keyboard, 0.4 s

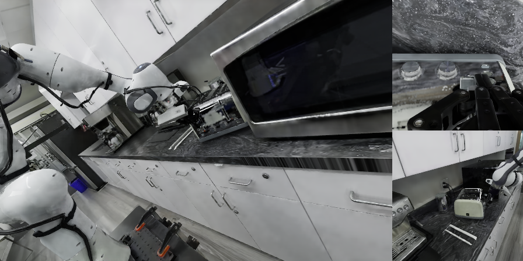R -156 262 820, 10 94 34, -93 -3 36, 0. Camera 371, -20 32 93, 85 53 0

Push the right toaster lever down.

> a1 f2 s2
